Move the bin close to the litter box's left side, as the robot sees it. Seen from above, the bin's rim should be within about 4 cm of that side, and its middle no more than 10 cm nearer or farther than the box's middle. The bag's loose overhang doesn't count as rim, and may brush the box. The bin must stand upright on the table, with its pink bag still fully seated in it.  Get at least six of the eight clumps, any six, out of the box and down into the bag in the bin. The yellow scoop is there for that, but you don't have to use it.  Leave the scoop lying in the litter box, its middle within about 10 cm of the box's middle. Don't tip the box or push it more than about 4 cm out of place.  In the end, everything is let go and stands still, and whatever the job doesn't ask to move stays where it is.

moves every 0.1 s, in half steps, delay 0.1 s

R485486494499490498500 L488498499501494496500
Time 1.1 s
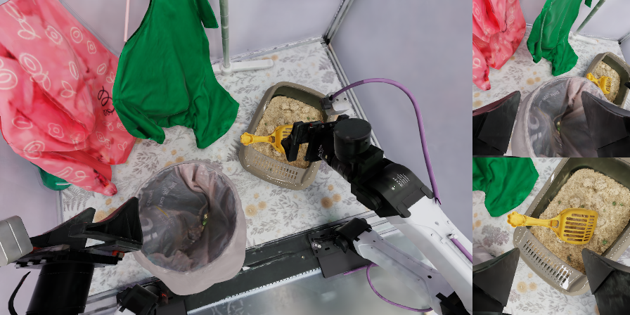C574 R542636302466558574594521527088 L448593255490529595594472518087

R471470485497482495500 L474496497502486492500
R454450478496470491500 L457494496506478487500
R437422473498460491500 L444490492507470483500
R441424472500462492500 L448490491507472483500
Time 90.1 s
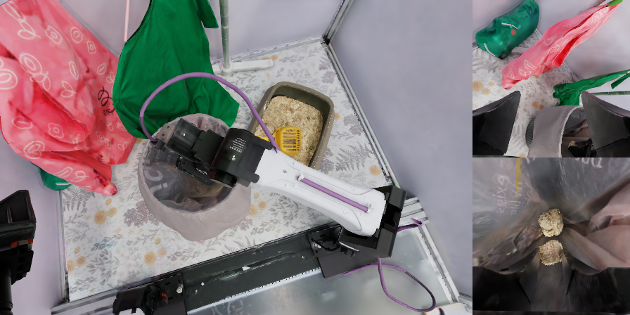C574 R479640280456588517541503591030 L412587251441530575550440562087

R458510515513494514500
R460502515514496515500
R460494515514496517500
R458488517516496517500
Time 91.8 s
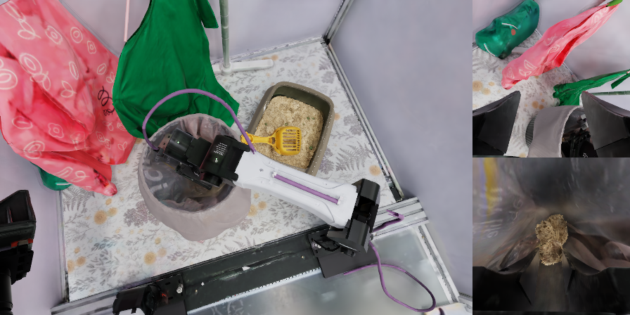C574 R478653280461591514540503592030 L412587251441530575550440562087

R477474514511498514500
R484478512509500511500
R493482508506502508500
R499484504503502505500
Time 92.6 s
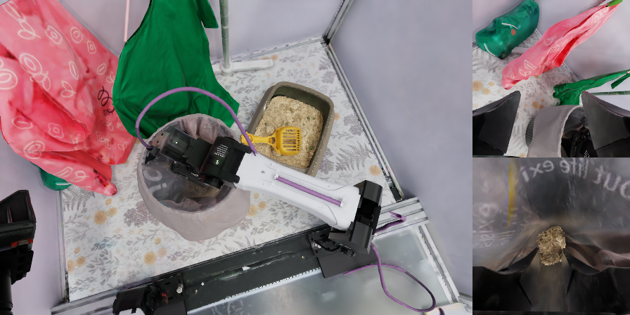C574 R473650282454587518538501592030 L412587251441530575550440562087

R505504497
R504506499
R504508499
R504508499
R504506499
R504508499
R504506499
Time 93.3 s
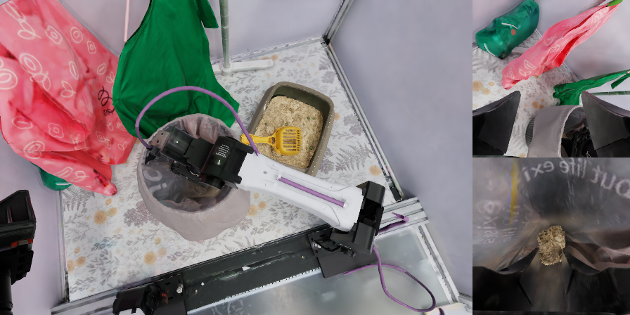C574 R474649281454587518538501592030 L412587251441530575550440562087

R502506499
R502506501
R500506500
R500504500
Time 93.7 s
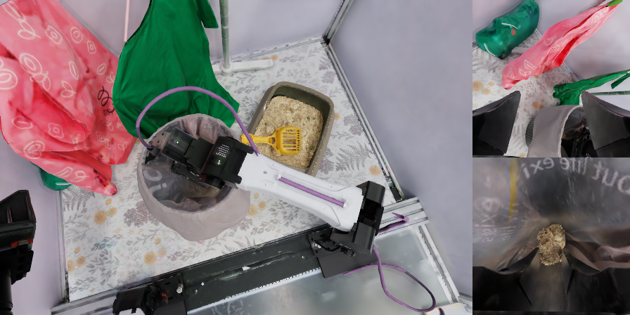C574 R474649281455587518538501592030 L412587251441530575550440562087

R500504500500500500515
R500504500500500500515
R500504500500500500513
hold
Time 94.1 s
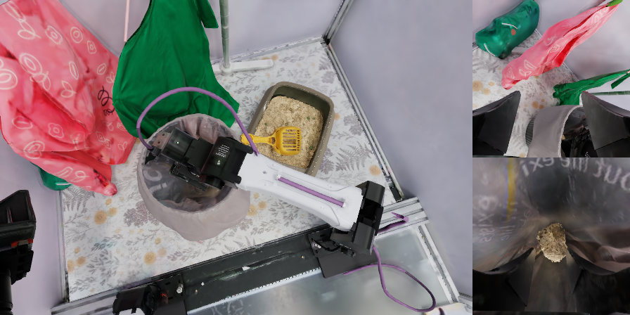C574 R474650281455588518538501592044 L412587251441530575550440562087

R496498501
R496498501
R496498501
R497470503502500507500
R497442503505500512500
R498394506510500522500
R497348503514500531500
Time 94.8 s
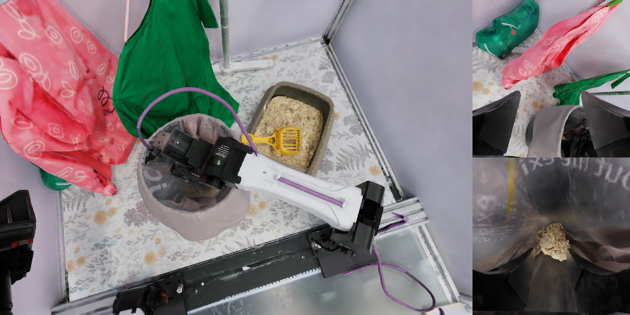C574 R474649281455588518538501592044 L412587251441530575550440562087

R499356504514500531500
R514342510516506532500
R530350519514510529500
R551354540514522525500
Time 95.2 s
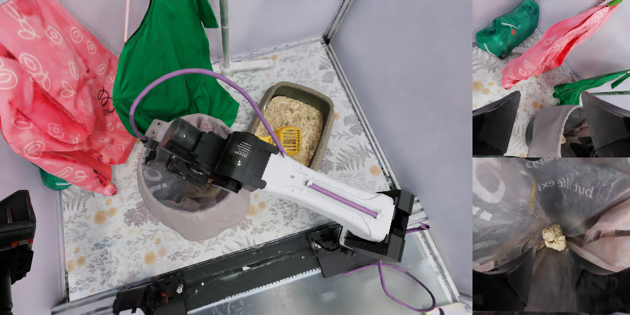C574 R474631281443579523538501592044 L412587251441530576550440562087

R572352559516532523500
R587376565514538517500
R590402562511540512500
R586426554508538507500
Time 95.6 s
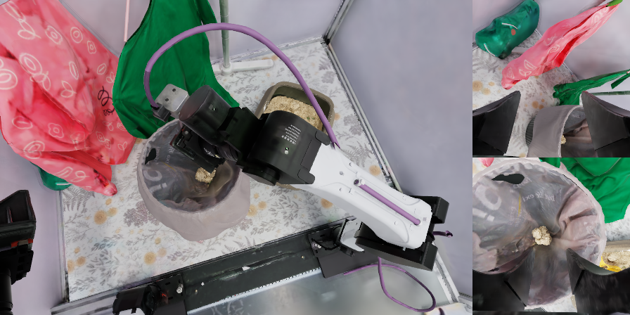C574 R482612289439571535550500587044 L412587251441530576550440562087

R563452539505530504500
R565462542505530504500
R571466548507534504500
R580462553509538505500
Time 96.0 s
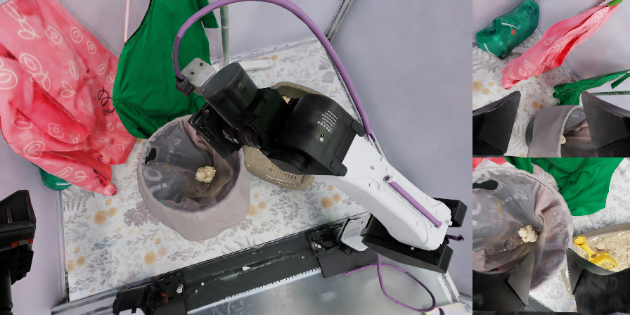C574 R491607296445570545562499578044 L412587251441530576550440562087

R589476559509542505500
R589494559508542502500
R579508557506540502500
R569512562509540505500
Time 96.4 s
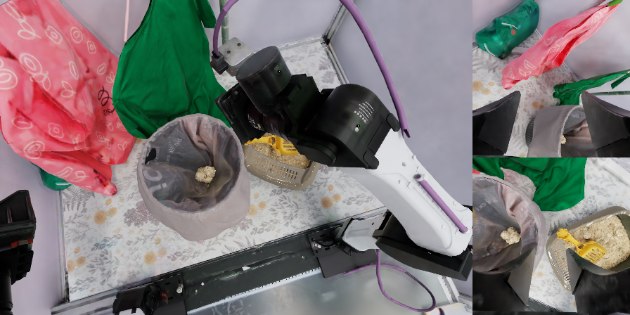C574 R504606303454569556576497566044 L412587251441530576550440562087

R561516564512540508500
R561520562514540508500
R559522563516540511500
R554524564518540511500
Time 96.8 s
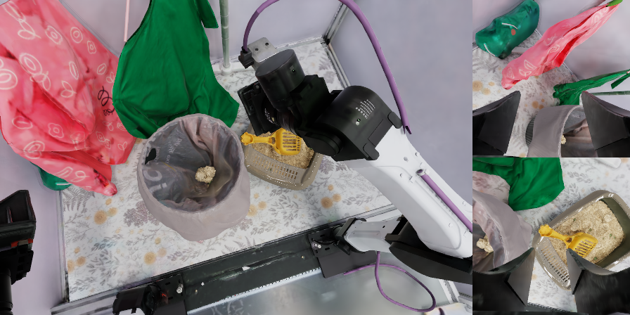C574 R515614310466570563586496551044 L412587251441530576550440562087

R552530565518540511500
R536516554518532511500
R535518552518530511500
R537522552518532509500
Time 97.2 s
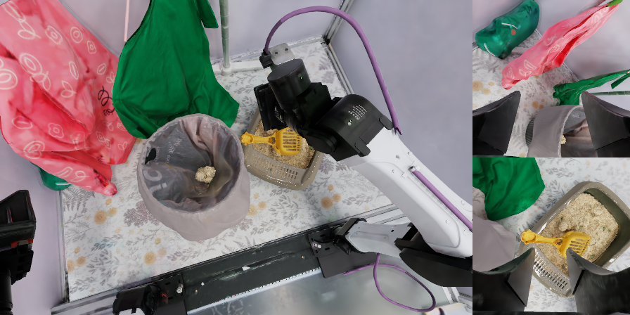C574 R523623316477569569593495536044 L412587251441530576550440562087

R546534555518536509500
R537522551516530509500
R537524551516530509500
R539524553518532509500
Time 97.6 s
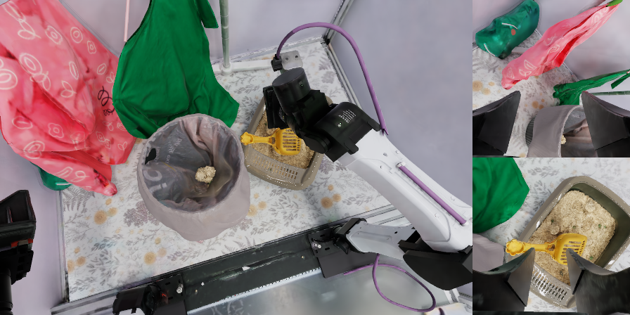C574 R529632321486568572597495524044 L412587251441530576550440562087

R546538555519536508500
R542528548515532506500
R542526550517532507500
R541528554517532507500
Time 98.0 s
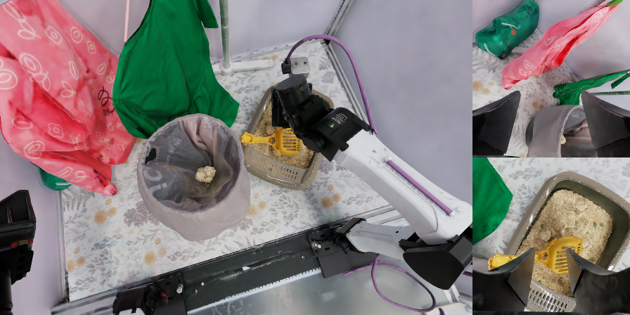C574 R535640325495566575599496511044 L412587251441530576550440562087

R548548558515536504500
R542542550512530501500
R539550551512530501500
R541554552512530501500
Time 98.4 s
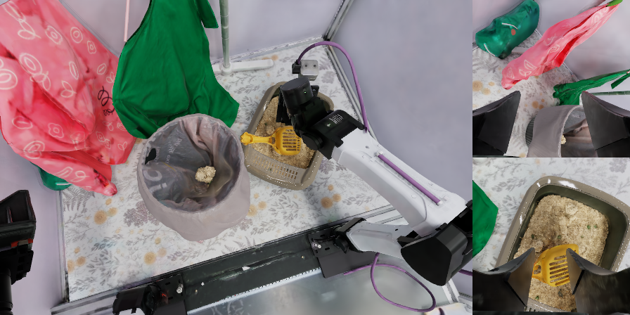C574 R541647330504563578600497498044 L412587251441530576550440562087

R548564556512534501500
R544552548510530501500
R538554549510526501500
R533550549510522501500
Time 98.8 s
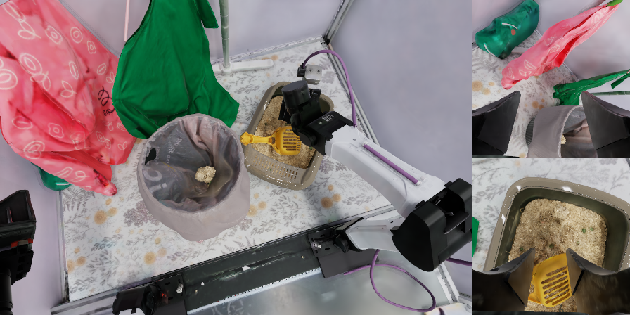C574 R547656335513562577599497486044 L412587251441530576550440562087

R532552549510520501500
R533552545508518500500
R525540535508516500500
R520528533508512500500
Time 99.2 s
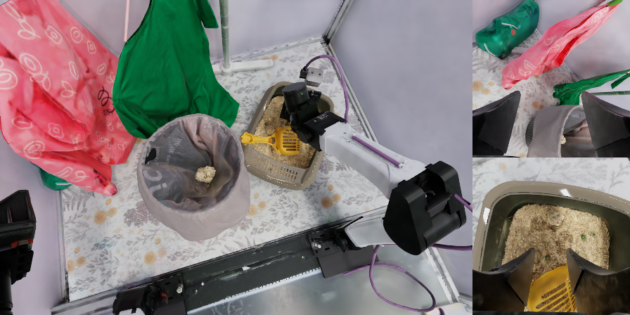C574 R550665340518561577598498479044 L412587251441530576550440562087

R514524529509510498500
R515524527507508498500
R517526522505508497500
R519524520505508497500
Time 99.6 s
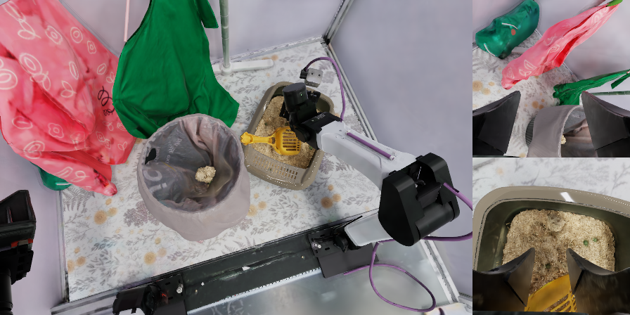C574 R551668342519560578597500477044 L412587251441530576550440562087

R517522520505508497500
R517524520503506497500
R515524519503506497500
R514518515501506496500
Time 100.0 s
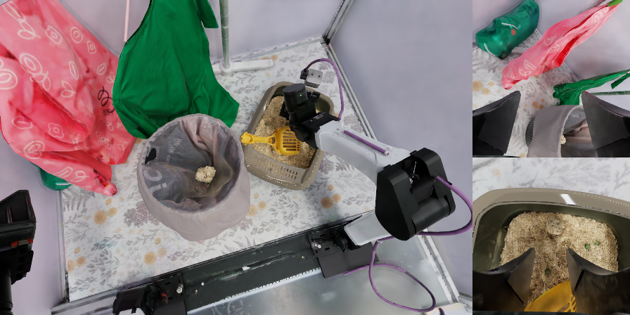C574 R552670344519559578597501475044 L412587251441530576550440562087

R513514512501506496500
R512510510501504496500
R512508510503504497500
R512508510503504497500
R512508508501504496500
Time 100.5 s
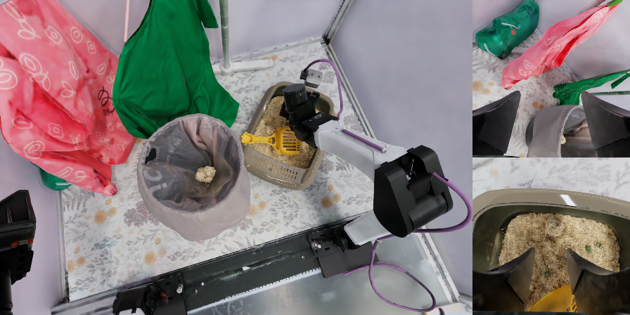C574 R552671345520559578597501475044 L412587251441530576550440562087

R513508506501504496500
R510506503
R506502502
hold
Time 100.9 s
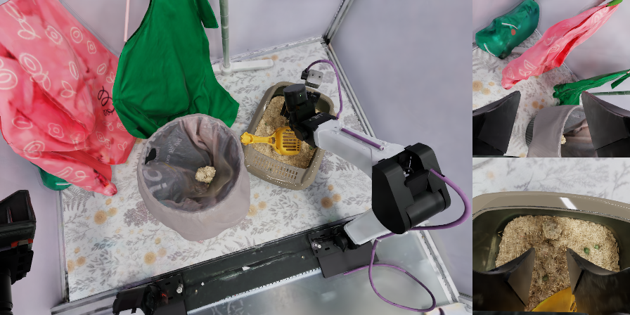C574 R553672346521559578596500473044 L412587251441530576550440562087

hold
hold
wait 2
R502514507498506499500
R504526516498510499500
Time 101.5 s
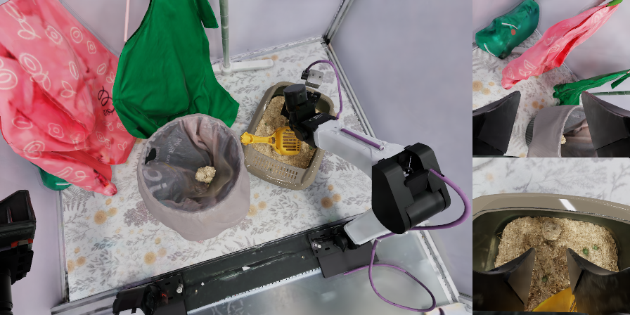C574 R554672346522558578596500473044 L412587251441530576550440562087

R507540525500512500500
R505534533503512503500
R503514540508512507500
R497498545512512508500
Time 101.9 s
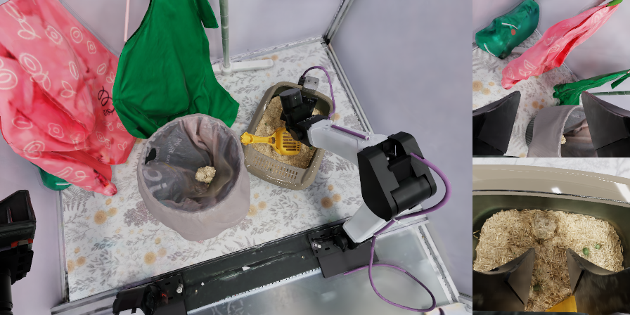C574 R556683345527562574595494470044 L412587251441530576550440562087

R493488544514510508500
R493486540514508508500
R495492532510506507500
R496498528508504507500
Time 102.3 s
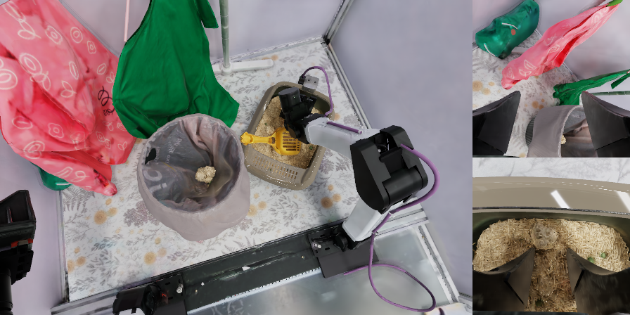C574 R556685349529560575594496467044 L412587251441530576550440562087

R497502526505504506500
R498506522503502505500
R497508518
R497508512
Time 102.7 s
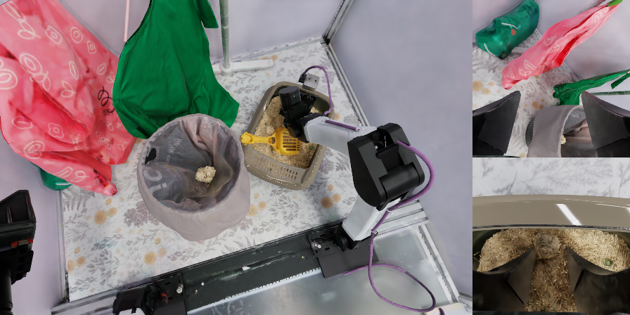C574 R556685352530557577594498465044 L412587251441530576550440562087

R496508507
R497508503
R497508503
R498508501
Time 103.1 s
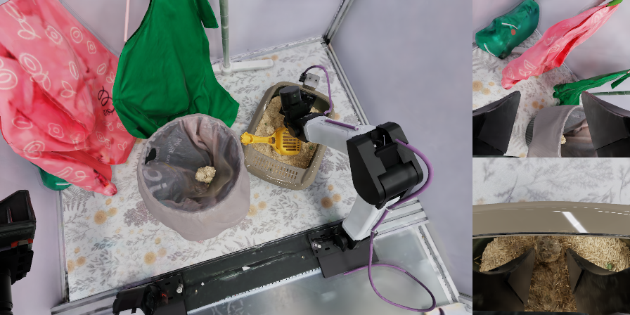C574 R557685353530556577594499465044 L412587251441530576550440562087

R496508499
R495508494
R496508493
R496508493
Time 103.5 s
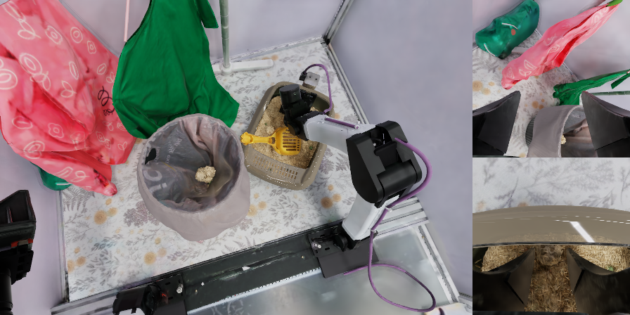C574 R557685354530557577593499464044 L412587251441530576550440562087

R498508493
R496508493
R498506493
R498506493
R498506493496500499494
R500506494496500499494
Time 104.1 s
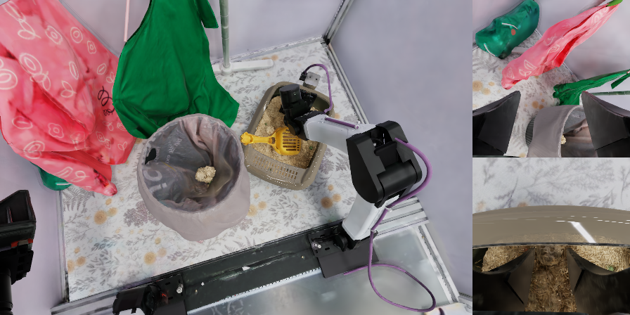C574 R557685354530557577593500464044 L412587251441530576550440562087

R500506494496500499488
R502506494498500499488
R502506494498500499488
R502506494499500498488
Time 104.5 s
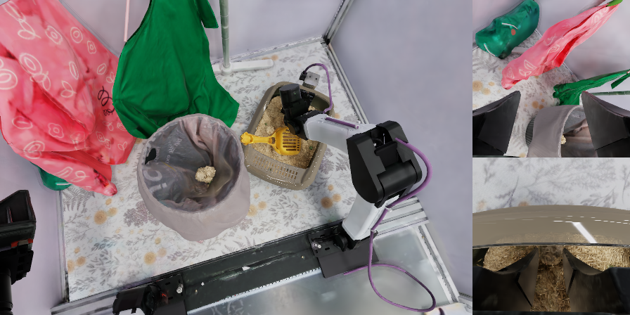C574 R556685354529557576593500464030 L412587251441530576550440562087

R502506494499500498488
R502506494498500499494
R504506495498500499494
R504490495498500499494
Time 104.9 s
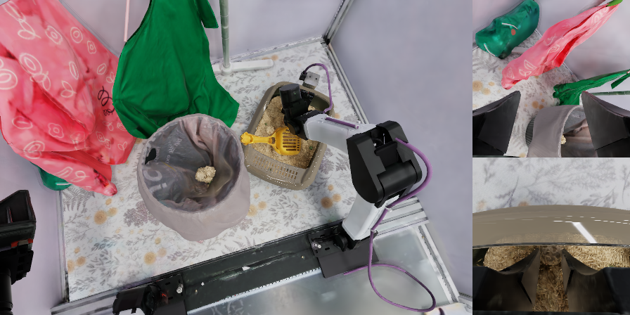C574 R556685354529557576593500464028 L412587251441530576550440562087

R502476494498500499504
R496452484
R490426476
R480384463501494498500
R462346460508488500500
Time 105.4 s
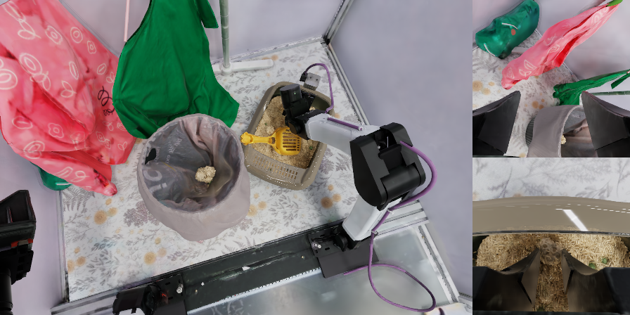C574 R557685349530562572593495465028 L412587251441530576550440562087

R459350482517490505500
R448332487522484509500
R442332485521478508500
R450360494519482506500
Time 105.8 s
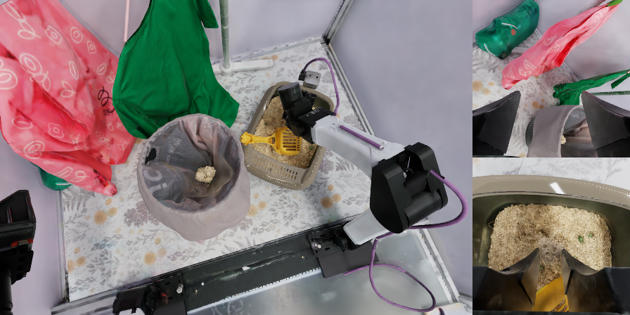C574 R553672341526566571596493472028 L412587251442530576550440562087

R434342489521472506500
R425332484521466508500
R440356491521472508500
R432340484522466509500
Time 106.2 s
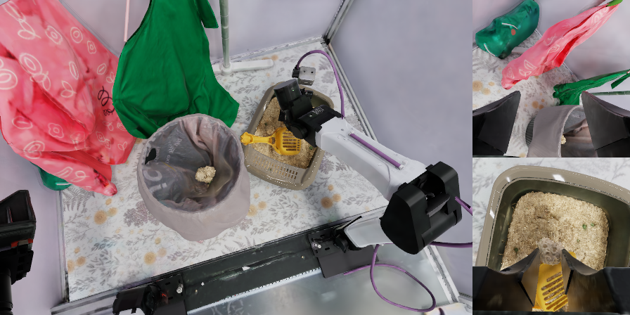C574 R545660335516568572599492485028 L412587251442530576550440562087

R428332477521462508500
R442356485519470508500
R431340480520464510500
R430336469518460509500
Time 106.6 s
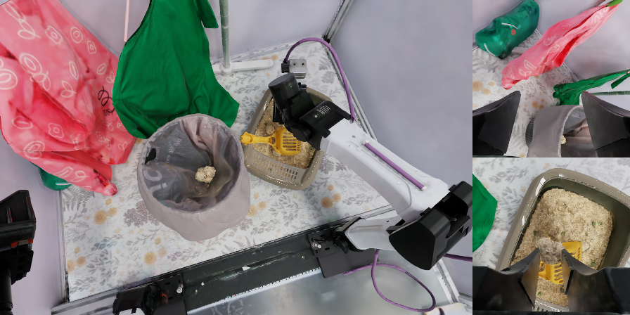C574 R536647330503569573600493502028 L412587251442530576550440562087

R444358477518468509500
R434342470519464512500
R434338462518462511500
R448356472518470509500
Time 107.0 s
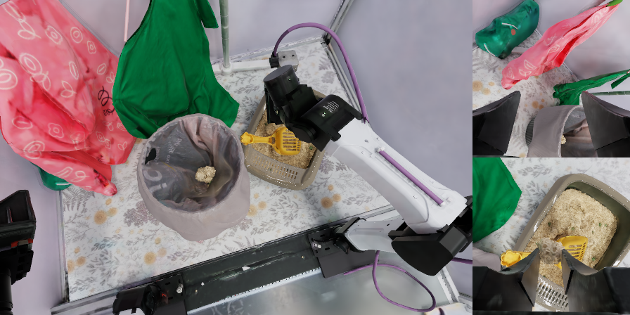C574 R528635324491570570598494519028 L412587251442530576550440562087

R433354464518464511500
R430368454512458508500
R413368441510450507500
R398370435512444510500
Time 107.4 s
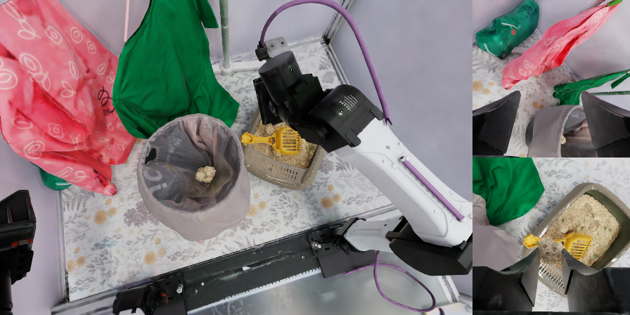C574 R518619317477570567593496537028 L412587251442530576550440562087

R407400433510448507500
R417424436508452507500
R430438448508460507500
R429448452510460509500
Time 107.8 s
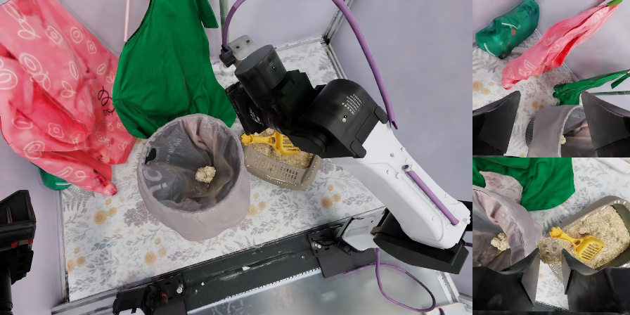C574 R505610306461572557581497559028 L412587251442530576550440562087

R422450452511460512500
R424454453513462514500
R420462454512462516500
R417470457511462518500
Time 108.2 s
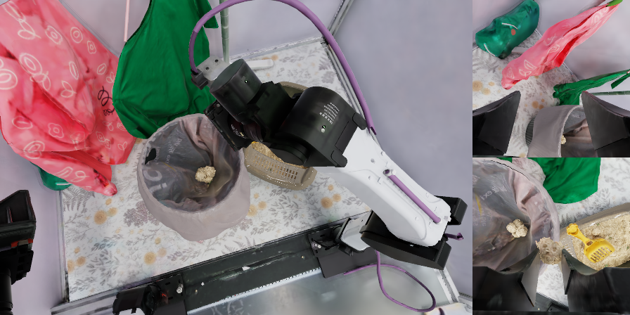C574 R495612297453576545568498573028 L412587251442530576550440562087

R414476458511462518500
R430470475513472518500
R429484479513474518500
R428496483511476518500
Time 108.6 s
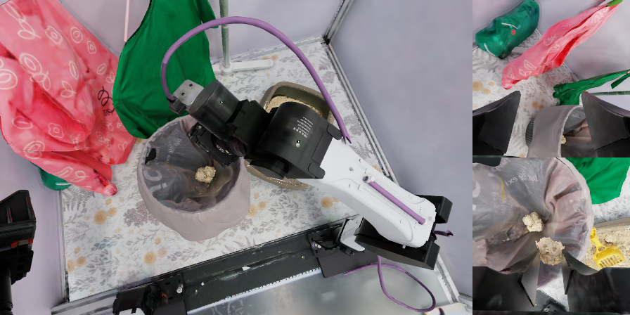C574 R488616288448579534555500583028 L412587251442530576550440562087

R421510479510474515500
R425496484511478518500
R428506489510480515500
R437516496509484513500
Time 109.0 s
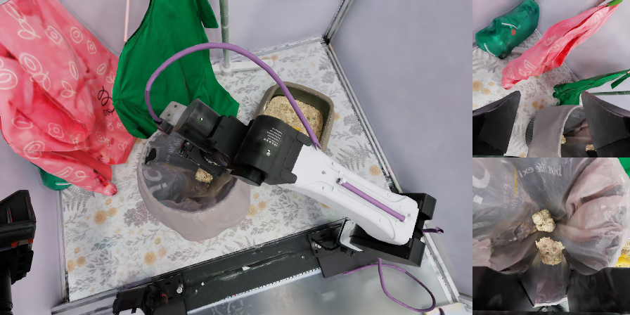C574 R483624283449582526547501588028 L412587252442530576550440562087

R438530497507484510500
R444518500509486513500
R447524503509490511500
R450520508511492514500
